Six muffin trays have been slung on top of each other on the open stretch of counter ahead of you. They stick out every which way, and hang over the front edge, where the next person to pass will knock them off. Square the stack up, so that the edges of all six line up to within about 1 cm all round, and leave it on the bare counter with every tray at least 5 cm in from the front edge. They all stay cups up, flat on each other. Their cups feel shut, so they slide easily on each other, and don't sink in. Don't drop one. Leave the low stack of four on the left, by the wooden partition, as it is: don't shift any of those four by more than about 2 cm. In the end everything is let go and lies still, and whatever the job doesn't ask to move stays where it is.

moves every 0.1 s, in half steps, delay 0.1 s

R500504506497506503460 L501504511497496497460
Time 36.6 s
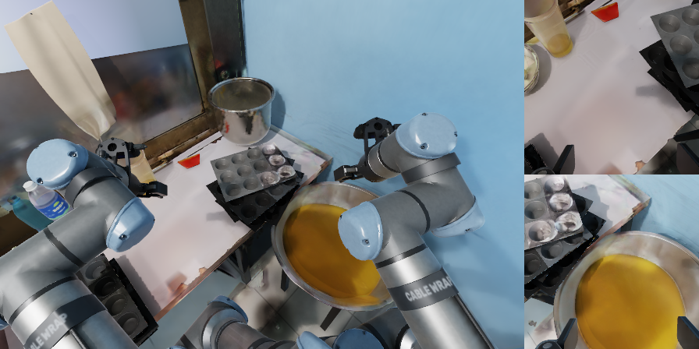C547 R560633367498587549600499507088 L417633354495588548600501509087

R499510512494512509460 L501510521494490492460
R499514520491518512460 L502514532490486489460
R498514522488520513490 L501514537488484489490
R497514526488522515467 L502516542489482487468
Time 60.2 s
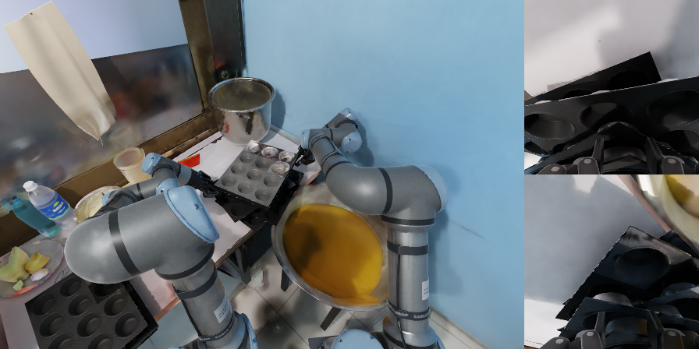C547 R532707460436577495507500400041 L449706419559577524461500592040

R486498538500486500500 L516500500500488500500
R489506526500490500500 L513504499500492500500
R490512514500494500500 L511510499
R492514506 L506512500
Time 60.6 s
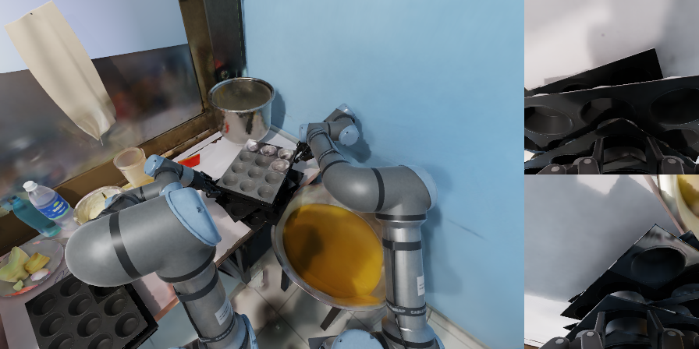C547 R531707465437577491513500401041 L451706419558577528456500590040

R493512502 L506512500
R497508503 L500510498
R500504506 L497508495
R510506509 L488510491
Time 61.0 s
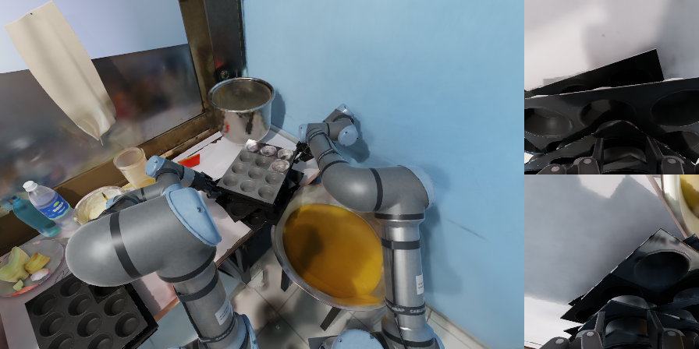C547 R531709465437577491514500401041 L451707419557577528456500590040

R518508511 L480512489
R518520511 L478524488500502500500
R518532509 L482534489500504500500
R513540507 L487542493500508500500
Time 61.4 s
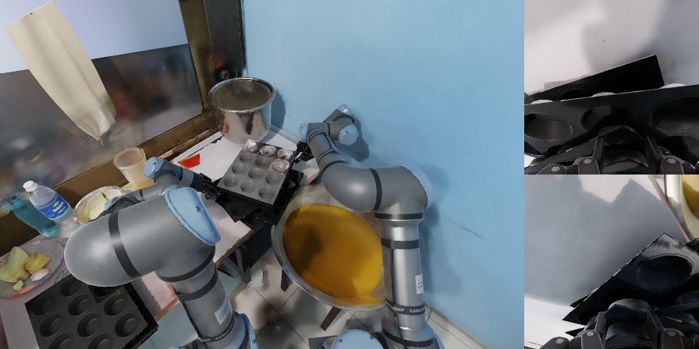C547 R532709466437577491514500401041 L450708418558577528456500590040

R509544506 L489548493500510500500
R496536499 L504540501500508500500
R485526494 L515530506
R480518489 L520518509
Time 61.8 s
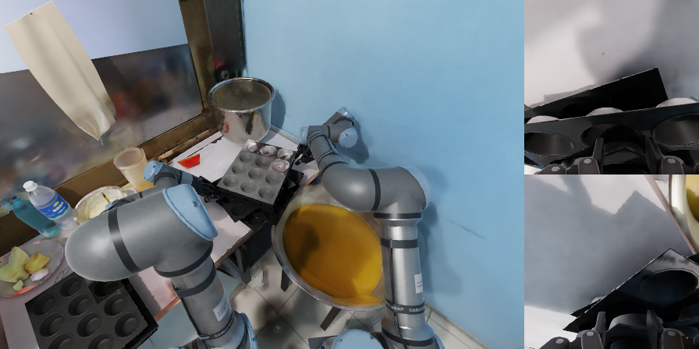C547 R533714467436577491514500401041 L449713417559577526459500591040

R476510488 L522512512
R482494491 L516500508
R487482493 L511492505
R492482483500504500500 L499490510500506500500
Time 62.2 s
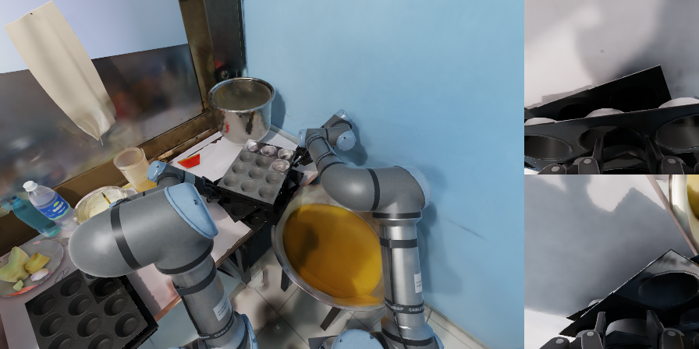C547 R532716466437577491514500401041 L451714418559577526460500592040

R491484473500510500500 L490490514500512498500
R491488463500514502500 L482492520500518498500
R491492456500520502500 L476496523500522498500
R490494452500522502500 L473498524500524498500
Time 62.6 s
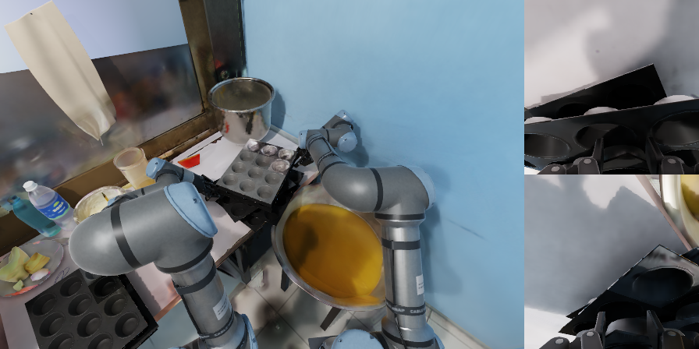C547 R532714464437577493510500401041 L449713420559577523463500593040

R490494458500518502500 L479498519500520498500
R488494458500518502500 L479500519500520498500
R488494458501518502500 L480500520500520498500
R487494455501520502500 L478500523500522498500
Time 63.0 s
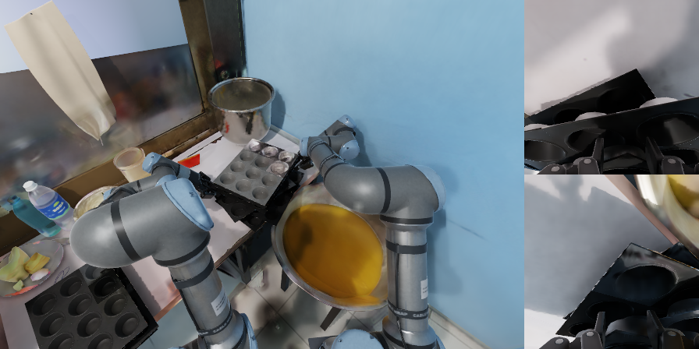C547 R532714459436577499502499400041 L446713422561577518472500596040

R486494451501522502500 L477502525500524498500
R486494451500522502500 L477502525500524498500
R487496455500520502500 L480502522500522498500
R485496455500518500500 L482502522500522500500
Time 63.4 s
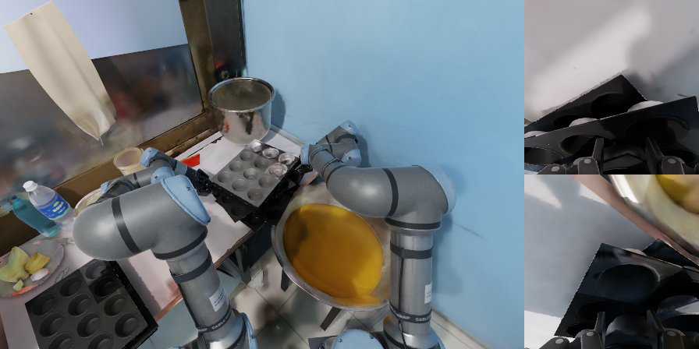C547 R532714453436577505492500400041 L443713425563577512480500598040

R483496454500520500500 L482502522500522500500
R483496454502520500500 L482502522500522500500
R481494452502520500500 L484502523500522498500
R483494452501522502500 L483502525500524498500
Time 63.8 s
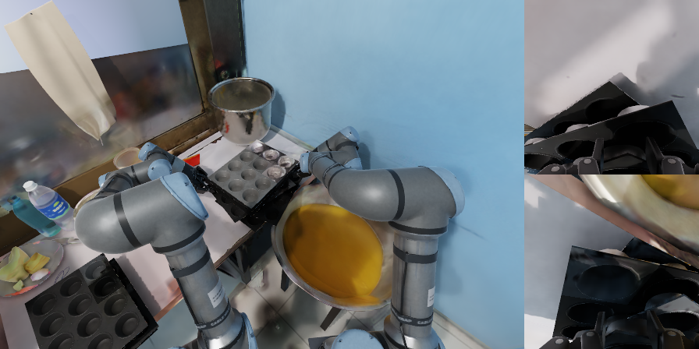C547 R531714448437577510484500401041 L440712428563577507489500599040

R482494456501520502500 L486502521500522498500
R482494456500520502500 L488502524500522498500
R480496456500520502500 L490502522500522500500
R481496454500520500500 L490504522498522500500
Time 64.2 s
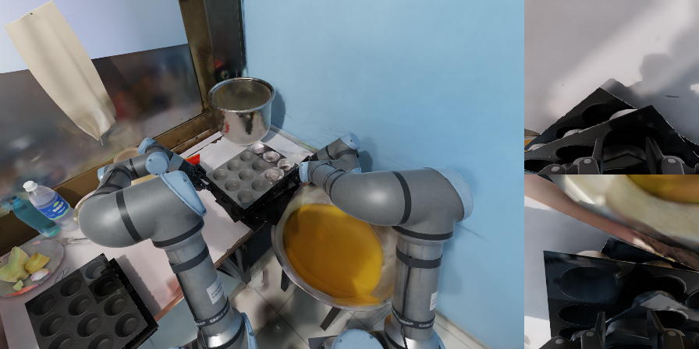C547 R529714443438577516475500403041 L437712430564577501498500600040

R479496453500520500500 L490504524498522500500
R479494453502520500500 L490504524498524500500
R479494455502520500500 L490504522499522498500
R482500464502514500500 L496510517500518498500
